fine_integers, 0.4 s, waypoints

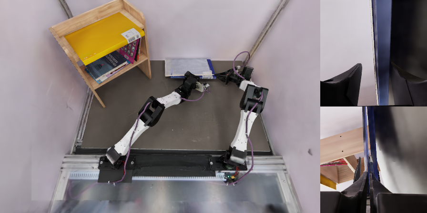R 585 -324 55, 61 76 -22, -29 -5 -96, 3. L 576 -128 64, 89 -36 -27, -28 2 -96, 41. Camera -153 45 938, 48 2 -88, 1 -100 -2
58542,-32415,5547,-16375,7655,-3464,255,57591,-12818,6449,-12527,16853,-13608,4118

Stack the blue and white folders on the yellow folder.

58506,-32389,5579,-16422,7652,-3617,0,58023,-12799,5407,-12450,16929,-13554,4155
